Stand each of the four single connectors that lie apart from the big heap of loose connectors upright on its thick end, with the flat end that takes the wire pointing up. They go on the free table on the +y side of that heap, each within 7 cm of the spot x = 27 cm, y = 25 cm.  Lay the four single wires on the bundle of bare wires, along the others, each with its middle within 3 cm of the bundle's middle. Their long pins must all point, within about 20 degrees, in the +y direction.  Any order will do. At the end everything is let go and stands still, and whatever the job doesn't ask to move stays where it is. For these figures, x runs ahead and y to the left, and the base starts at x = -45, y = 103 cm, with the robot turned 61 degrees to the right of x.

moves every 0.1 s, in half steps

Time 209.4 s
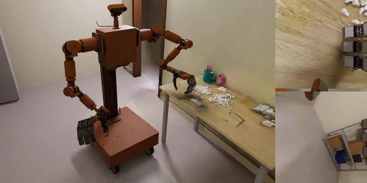C528 R435746536546580462570493571114e370704631 L599738698466594492594534500069e613647766 E500534

L495518506
L498516503
L492508501
L482504504
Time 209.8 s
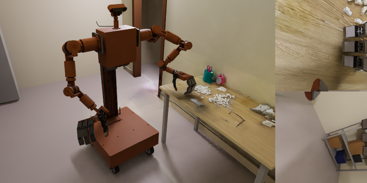C528 R435746536546580462570493571114e370704631 L599740698467594491594533500069e612650765 E500534

L473504507
L464504509e491524481
L470502508e493518483
L479500505
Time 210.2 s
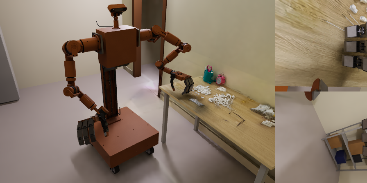C528 R435746536546580462570493571114e370704631 L594741699468594491595533501069e611653763 E500534

L489488502
L496476502
L503464500500494500500
L508456496501490498500
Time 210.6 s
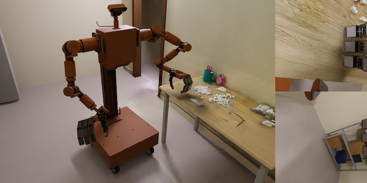C528 R435746536546580462570493571114e370704631 L591736700466594492594534503069e611653762 E500534

L520466492508468496500
L533476489513448492500
L529482487515444493500
L525486489514448495500e473546436
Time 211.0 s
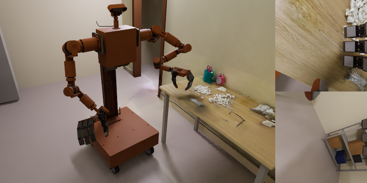C528 R435746536546580462570493571114e371704631 L599731698475596490589527538069e608658756 E500534

L519496491508462496500
L512508494505476496500
L505516496503490500500
L500520500
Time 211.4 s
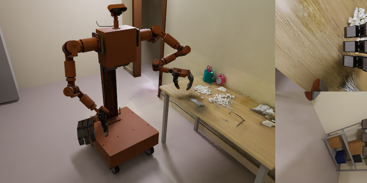C528 R435746536546580462570493571114e371704631 L601732697478597490582524552069e605663749 E500534

L500512500
L500502503
L500498500
hold
L497514500
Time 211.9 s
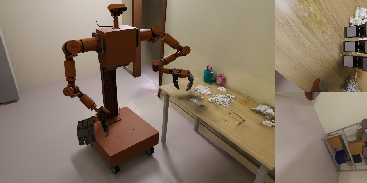C528 R435746536546580462570493571114e371704631 L601734697478597490582524552069e604664750 E500534

L496528499
L491536499
L490538500501500498500
L492530501
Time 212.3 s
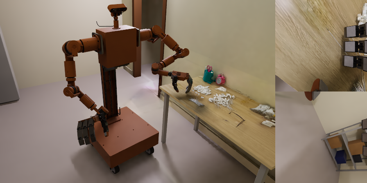C528 R435746536546580462570493571114e371704631 L599741697479597491582523552069e601668750 E500534

L496522499
L491512509e491514516
L486506519e491514523
L465504541
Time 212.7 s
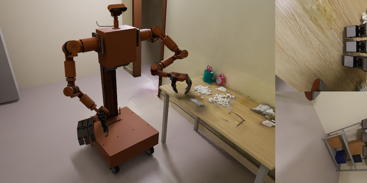C528 R435746536546580462570493571114e370704631 L597743699479597489582523552069e599672752 E500534

L452502559
L443502572
L439500574500502500500
L436502577502506501500e466534554
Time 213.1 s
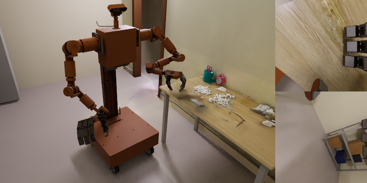C528 R435746537546580462570493571114e370704631 L585743713479597490583523551069e594678756 E500534

L438502576502508501500e464532570
L439500577500510500500
L440502580500514500500
L441500578500514500500
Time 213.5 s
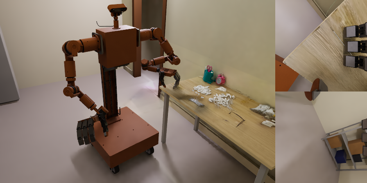C528 R434746537546580462570493571114e370704632 L572743729478597491587524544069e586683769 E500534

L441500578502514501500e461508585
L450502565502510501500
L459500554500508500500
L473500537500506500500e478494551
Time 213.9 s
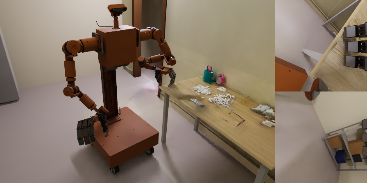C528 R435746537546580462570493571114e370704632 L563744741478597493590523537069e580684782 E500534

L482500524e484488550
L492488511
L496474505
L512470504499508492500e505478534
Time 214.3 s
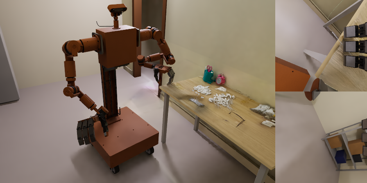C528 R435746537546580462570493571114e370704631 L562741744478597494591522536069e579682788 E500534

L526474509500512483500e506470546
L549490521499522464500
L568502525496532450500
L566504525500530453500e503474534
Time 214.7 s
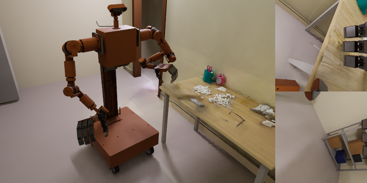C528 R434746537546580462570493571114e370704632 L573739748505600495598496519069e581678794 E500534

L555504520499526460500e495476538
L536504516499518474500
L522502511499510484500
L510500503500504493500
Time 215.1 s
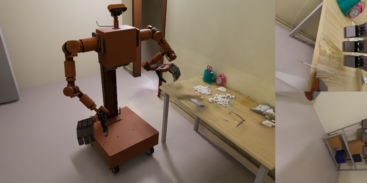C528 R434746537546580462570493571114e370704632 L580740751521597493597479508069e580675799 E500534

Le495492514
Le495494514
hold
hold
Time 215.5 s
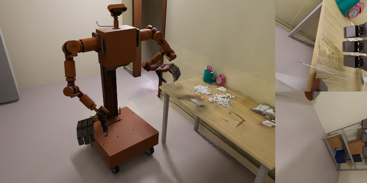C528 R434746537546580462570493571114e370704632 L580740751522597493597479508069e579674800 E500534

hold
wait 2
L497506510500500500460
L496512519500500500460
L495522531500500500505
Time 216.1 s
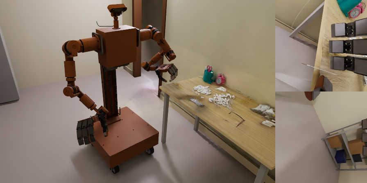C528 R434746537546580461570493571114e370704632 L579742753521597492598479507022e577675802 E500534

L494528535499498502494e462502529
L499530526e463500530
L500530517
L503524507
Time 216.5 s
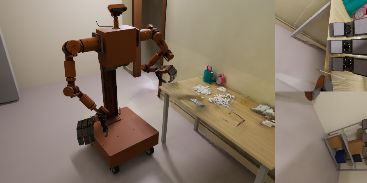C528 R434746537546580462570493571114e370704632 L579747758521597492598480509024e572676805 E500534

L504520505
L503512502e486498509
Le492496511
hold
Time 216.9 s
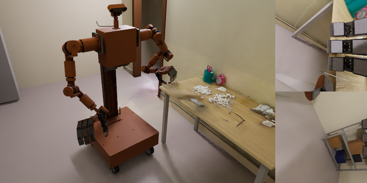C528 R434746537546580462570493571114e370704632 L580750758521597492597479509024e569677806 E500534

hold
hold
L500500500500500500484
L498500499500500500484
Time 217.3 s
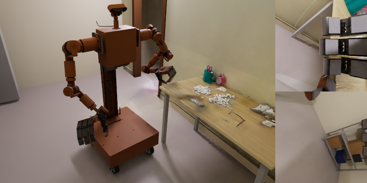C528 R434746537546580462570493571114e370704632 L580750758521597492597479509003e569677806 E500534

L498500499500500500506
hold
L500498500500500500506
L500498500500500500505
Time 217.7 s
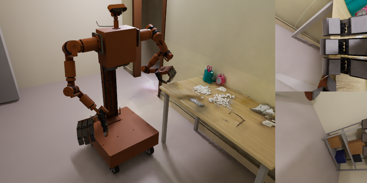C528 R434746537546580462570493571114e370704632 L580750758521597492597479509004e570676806 E500534

L500500500500500500505
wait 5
L500488500
L500476500
L504458491
L510446480
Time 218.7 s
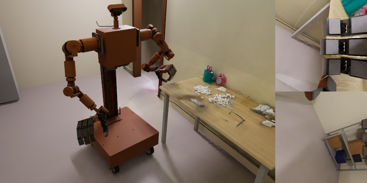C528 R435746537546580462570493571114e370704632 L580744757521598493597480509004e573673807 E500534

L513450468e531460515
L515456462e527464514
L510470473
L507482483
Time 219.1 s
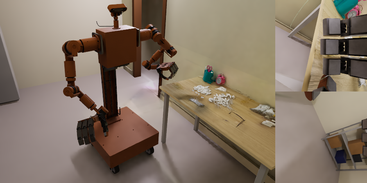C528 R435746537546580462570493571114e370704632 L582736751521597492597480509004e578668808 E500534

L503492492
hold
hold
hold
L507498487
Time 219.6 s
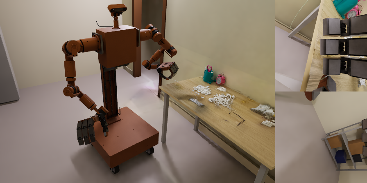C528 R435746536546580462570493571114e370704632 L583735750521598493598480509004e580667808 E500534

L513498475500504500500
L530494445500508500500
L543490420501510498500
L553486400501512498500
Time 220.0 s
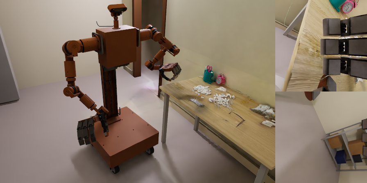C528 R435746536546580462570493571114e370704631 L589734738521598492598480503004e585664805 E500534

L558486389502514501500
L561488386502514501500
L561490386501514498500
L561492386501514498500
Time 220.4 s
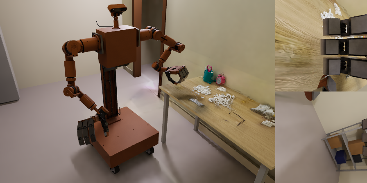C528 R435746536546580462570493571114e371704631 L601732714520598492598480492004e595659799 E500534

L562494387500512500500
L561498386500512500500
L561502386501514498500
L562504387501514498500
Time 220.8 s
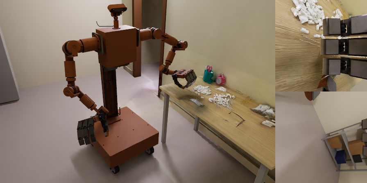C528 R435746536546580462570493571114e371704631 L614732690519598490596480483004e600658791 E500534

L561506386500514500500
L553506400500512500500
L545506414501510498500
L528520444501506498500
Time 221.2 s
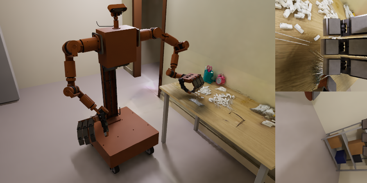C528 R435746536546580462570493571114e370704631 L624734671518598489595480475004e601662783 E500534

L513534472
L505534489
L500528497
L497514500
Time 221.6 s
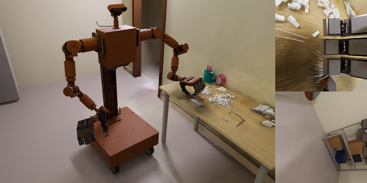C528 R435746536546580462570493571114e370704631 L625740668518598489594479474004e600667779 E500534

hold
hold
hold
L503506500
L503514500499502502500
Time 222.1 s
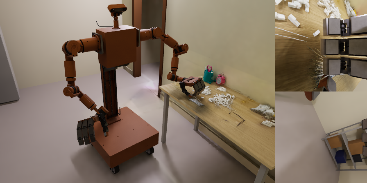C528 R435746536546580462570493571114e370704631 L625741668518598489594480474004e599667778 E500534

L500516500
L500514500
L500508500
hold
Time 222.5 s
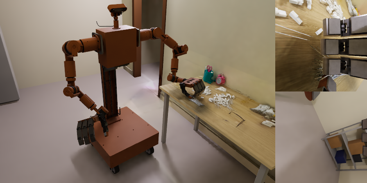C528 R435746536546580462570493571114e370704631 L626743668518598489594480473004e598669777 E500534

hold
hold
L500496500500500500538
L500492500502500501538
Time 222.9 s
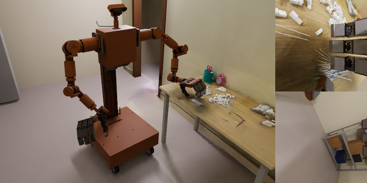C528 R435746536546580462570493571114e370704631 L626743668518598489594480474037e598669778 E500534

L500490500502500501512
L500490503
L498478506
L496466509
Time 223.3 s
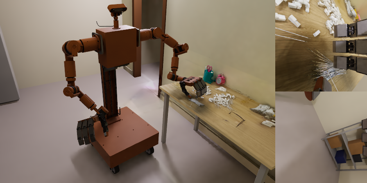C528 R435746536546580462570493571114e370704631 L625739669517598489594480473041e600666779 E500534

L496470509
L496478505
L499490502
hold
